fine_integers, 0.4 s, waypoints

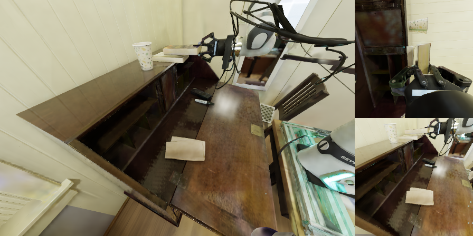R 633 -251 311, 98 16 -6, 6 -2 100, 31. Camera 413 412 454, 35 -64 -69, -90 -44 -5
63324,-25111,31087,11896,13617,13212,3135

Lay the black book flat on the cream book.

66415,-25505,30718,11540,13578,13066,0
